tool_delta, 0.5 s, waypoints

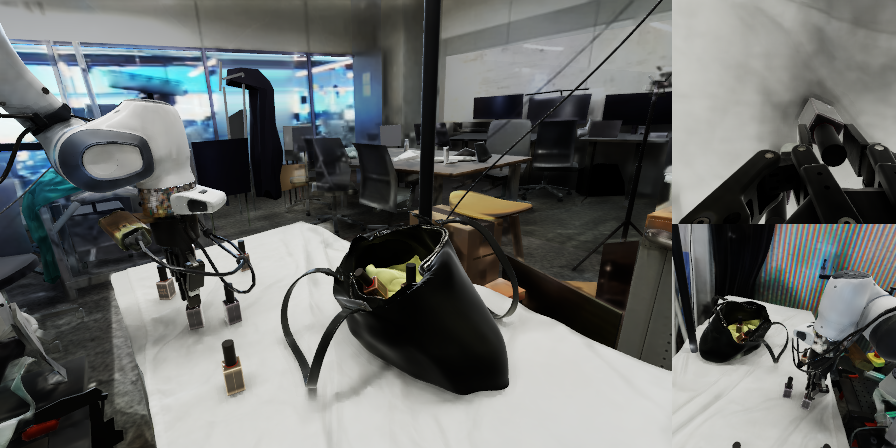R -289 322 561, 0 100 0, -69 0 73, 30. Camera 389, -1 32 95, 100 5 0

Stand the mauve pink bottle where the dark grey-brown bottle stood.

R498502494500499500470
